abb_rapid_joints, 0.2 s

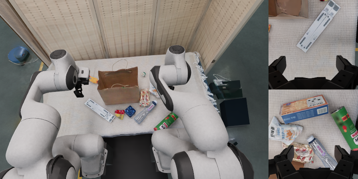R joints -1 -39 1 -153 -2 114 40, 333 -261 299, -2 -5 -100, -100 -10 2, 70. L joints 0 -40 3 -152 1 112 47, 335 267 314, 0 -1 -100, -100 1 0, 85. Camera -122 -35 1132, 47 -2 -88, -6 -100 -1
T_ROB_R: MoveAbsJ [-1.1,-38.8,0.9,-153.4,-2.5,113.7,40.1], vmax, fine, tool0;
T_ROB_R: g_MoveTo 70.1;
T_ROB_L: MoveAbsJ [0.0,-40.2,3.0,-152.4,1.3,112.2,47.3], vmax, fine, tool0;
T_ROB_L: g_MoveTo 85.0;

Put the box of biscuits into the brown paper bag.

T_ROB_R: MoveAbsJ [-0.8,-33.5,0.1,-154.2,-5.4,117.8,33.5], vmax, fine, tool0;
T_ROB_R: g_MoveTo 70.0;
T_ROB_L: MoveAbsJ [2.6,-40.1,6.7,-151.0,4.5,110.6,52.3], vmax, fine, tool0;
